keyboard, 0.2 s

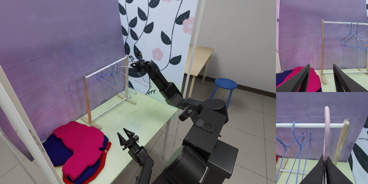R -47 509 1116, -79 19 58, 59 0 81, 4. L -97 721 633, -65 -43 63, 70 0 72, 44. Base. Camera 942, 0 56 83, 100 0 0

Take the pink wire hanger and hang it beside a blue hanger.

R> a11 r4 w5 i1 j1 x4
